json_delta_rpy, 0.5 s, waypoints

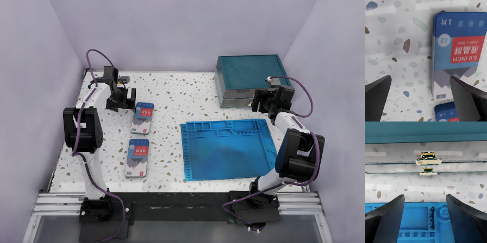R 416 -405 132, 84 0 -55, -1 -100 -1, 64. L 464 242 70, 33 -20 -92, -18 -97 14, 86. Camera -158 30 957, 51 -6 -86, -8 -100 2

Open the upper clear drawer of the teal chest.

{"right": {"position": {"x": 5.7, "y": -1.3, "z": 5.1}, "rotation": {"roll": -0.8, "pitch": -1.8, "yaw": 0.8}}, "left": {"position": {"x": 1.5, "y": 1.6, "z": 3.3}, "rotation": {"roll": -0.2, "pitch": 0.1, "yaw": 0.9}}}
